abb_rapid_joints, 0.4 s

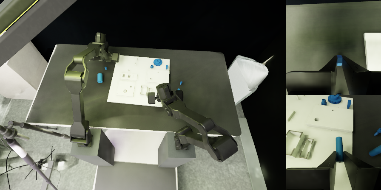R joints 31 63 20 -3 21 16, 271 -159 58, 74 3 -67, 9 -100 5, 10. L joints -5 129 96 -28 0 0, 539 202 26, 49 -5 -87, -9 -100 0, 7. Camera -190 -45 887, 47 0 -88, 3 -100 1
T_ROB_R: MoveAbsJ [30.6,63.3,19.9,-2.6,20.8,16.2], vmax, fine, tool0;
T_ROB_R: g_MoveTo 9.8;
T_ROB_L: MoveAbsJ [-5.4,128.8,96.0,-27.6,0.1,-0.1], vmax, fine, tool0;
T_ROB_L: g_MoveTo 6.5;

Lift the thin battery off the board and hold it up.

T_ROB_R: MoveAbsJ [33.9,54.9,19.4,-0.7,8.5,-16.8], vmax, fine, tool0;
T_ROB_R: g_MoveTo 0.0;
T_ROB_L: MoveAbsJ [-5.5,126.6,95.0,-28.7,0.2,0.6], vmax, fine, tool0;
T_ROB_L: g_MoveTo 21.6;
